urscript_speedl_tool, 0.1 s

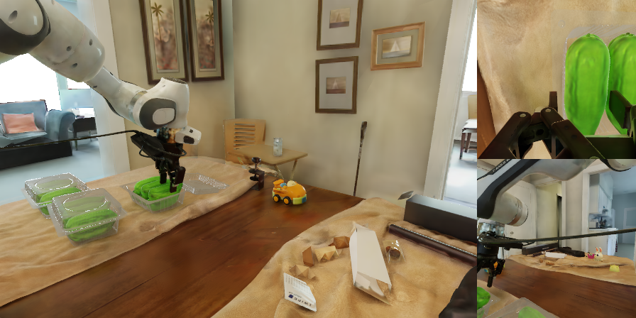R -236 339 921, -18 97 18, -68 -25 69, 58. Camera 435, 0 27 96, 100 2 0

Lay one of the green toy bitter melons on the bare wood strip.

speedl(in_tool([-0.004, 0.000, 0.029, 0.00, 0.00, 0.00]), a=5)
rq_move(88)
